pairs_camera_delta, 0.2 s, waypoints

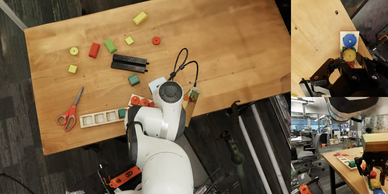R 74 52 1105, 2 20 98, -34 93 -18, 37. Camera 1118, 0 -26 -97

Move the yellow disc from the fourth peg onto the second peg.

position x=+3 y=+6 z=+3 rotation rx=-3.4 ry=-1.0 rz=-0.1 grip=-36
